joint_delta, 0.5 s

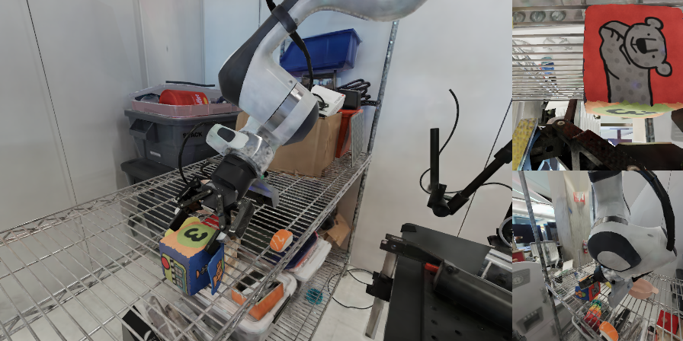R joints -27 55 24 -97 46 131 -136, 640 103 75, 5 80 -60, -100 4 -2, 89. Camera 354 333 345, 52 -77 -37, -82 -57 4

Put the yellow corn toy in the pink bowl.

R518427480478474492554465
